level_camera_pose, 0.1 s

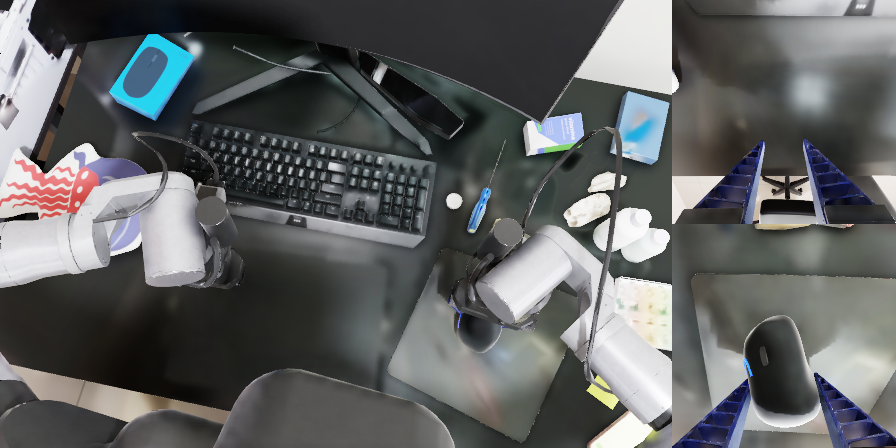R 236 1080 125, 0 100 -1, 95 -1 -33, 65. L -190 1014 174, 1 100 0, 99 -1 -16, 45. Camera 1121, 0 97 25, 100 0 0
R559770281500600499595499467065 L452753294501600500599499484045

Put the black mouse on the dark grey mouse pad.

R560770277500600500592500460045
